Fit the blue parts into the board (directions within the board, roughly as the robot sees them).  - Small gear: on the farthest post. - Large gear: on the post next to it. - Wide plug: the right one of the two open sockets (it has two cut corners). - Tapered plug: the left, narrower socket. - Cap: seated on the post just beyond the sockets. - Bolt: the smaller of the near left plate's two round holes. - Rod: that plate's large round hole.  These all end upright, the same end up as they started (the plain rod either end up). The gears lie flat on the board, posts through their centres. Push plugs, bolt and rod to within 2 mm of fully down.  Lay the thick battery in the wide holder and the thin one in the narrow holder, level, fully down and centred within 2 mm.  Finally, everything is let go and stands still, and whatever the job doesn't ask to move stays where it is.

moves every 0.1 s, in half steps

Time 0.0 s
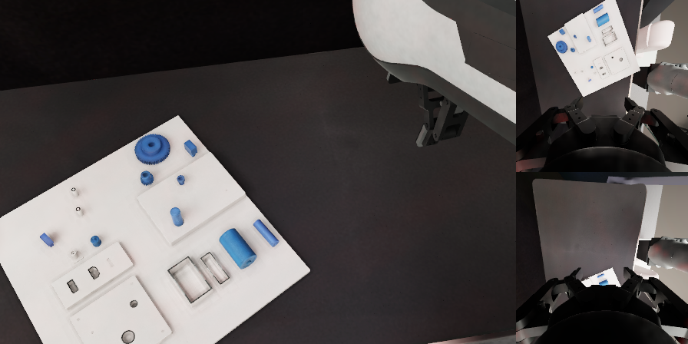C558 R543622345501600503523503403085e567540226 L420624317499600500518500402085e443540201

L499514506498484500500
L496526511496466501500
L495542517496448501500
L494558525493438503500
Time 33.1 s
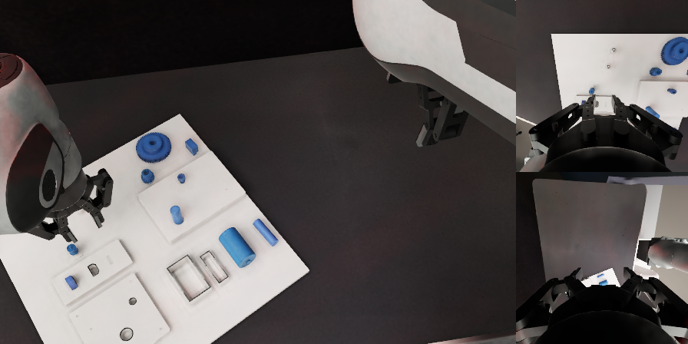C558 R543622345501600503523503403085e567540226 L435681338500600498581501559034e434535260

L591482666506498501500
L586490659
L573496649
L551518625
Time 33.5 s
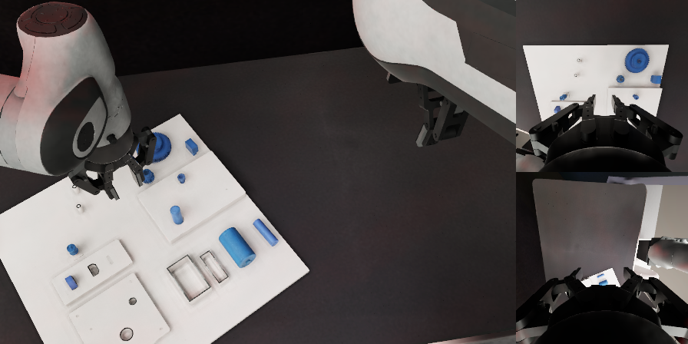C558 R543622345501600503523503403085e567540226 L448680355501600498581500558034e429540271

L532536605504496503500
L514544580504496503500
L503542562506496503500
L497524550506496503500
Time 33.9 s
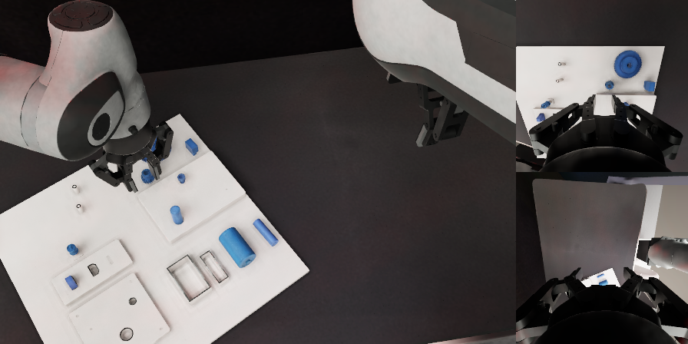C558 R543622345501600503523503403085e567540226 L452687360502600495581501559034e425546280

L494506548509496506500
L493490550511496506500
L493482550513498506500
L494480548513498506500
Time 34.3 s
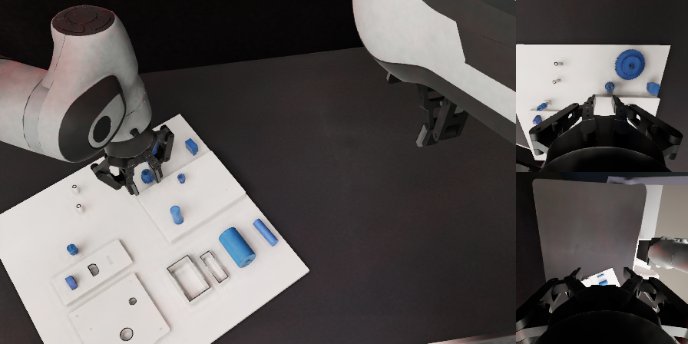C558 R543622345501600503523503403085e567540226 L452689361502600495581501559034e424547283

L494482548511498506500
L495484540511498504500
L497490528508498503500
L498496512
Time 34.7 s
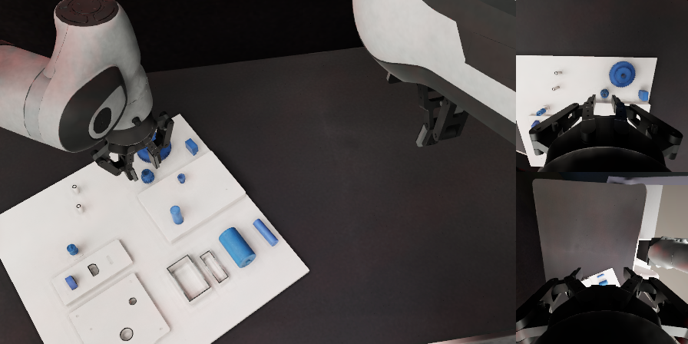C558 R543622345501600503523503403085e567540226 L451687367500600500580500560034e424547283

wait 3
L501502496
L501502496
L501502496
L501502496
L501502496
hold
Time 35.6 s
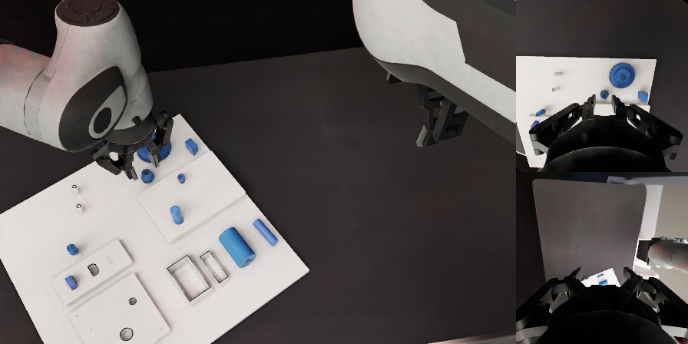C558 R543622345501600503523503403085e567540226 L451687367500600500580500560034e425547283

hold
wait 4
L500510502
L499524504500504500500
L499528504
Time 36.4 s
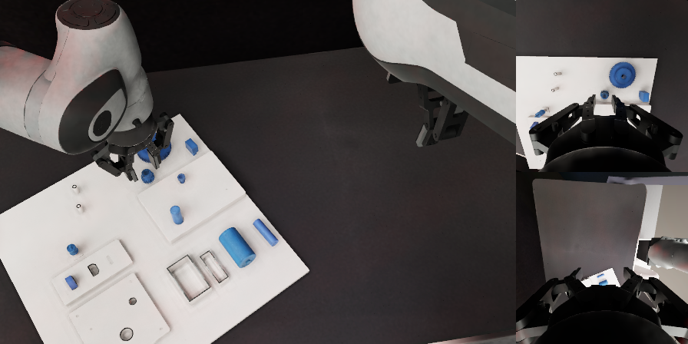C558 R543622345501600503523503403085e567540226 L451688367500600500580500559034e424548284

L501530504
L503522505
L503512507
L503504509
